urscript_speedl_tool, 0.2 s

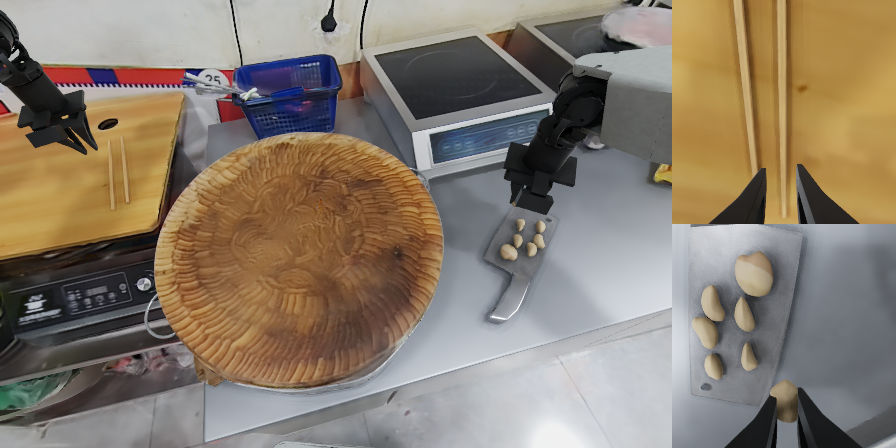R 312 456 370, 0 100 -1, -89 0 45, 12. L -525 379 484, 0 100 0, -90 0 -43, 18. Camera 555, -5 81 58, 100 6 0

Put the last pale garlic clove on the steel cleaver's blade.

speedl(in_tool([-0.112, -0.091, 0.068, 0.00, 0.00, 0.00]), a=5) # right
rq_move(255) # right
speedl(in_tool([0.000, 0.000, 0.000, 0.00, 0.00, 0.00]), a=5) # left
rq_move(203) # left
